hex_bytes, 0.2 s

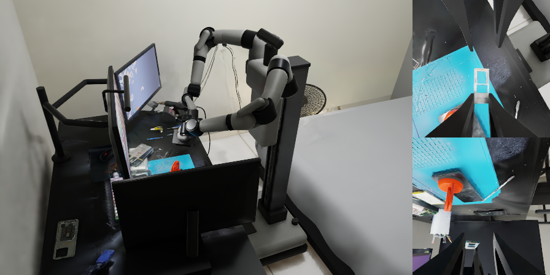R -72 924 1355, -4 71 -70, 100 4 -2, 29. L -88 911 1283, 10 80 59, 99 0 -17, 14. Camera 1070, 0 56 83, 100 0 0

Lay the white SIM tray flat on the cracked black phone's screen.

7F681080C7EB7FE7F3AA57F57F08058478647B0E3F
